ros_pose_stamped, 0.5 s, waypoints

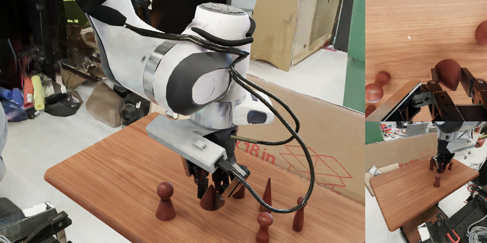R 551 -27 50, -1 1 -100, -1 100 1, 36. Camera 74 -412 580, 62 59 -52, 69 -72 0
pose: {position: {x: 0.5507, y: -0.0269, z: 0.0501}, orientation: {x: 0.003, y: -1.000, z: -0.004, w: 0.006}}
gripper: {position: 0.0356}

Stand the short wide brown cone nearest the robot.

pose: {position: {x: 0.5056, y: -0.0863, z: 0.0432}, orientation: {x: 0.004, y: -1.000, z: -0.001, w: 0.001}}
gripper: {position: 0.0001}
